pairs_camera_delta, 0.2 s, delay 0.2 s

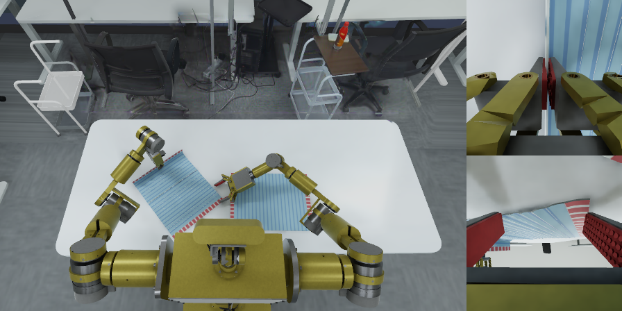R -78 191 1389, -82 47 32, 30 83 -47, 81. L -384 57 1441, -5 43 90, 64 71 -30, 2. Camera 1320, 2 -49 -87

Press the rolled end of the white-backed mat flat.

R: position x=-1 y=+4 z=+0 rotation rx=-0.3 ry=-0.3 rz=-0.7 grip=+1 | L: position x=-5 y=+3 z=-1 rotation rx=-0.4 ry=-0.1 rz=-0.9 grip=-2
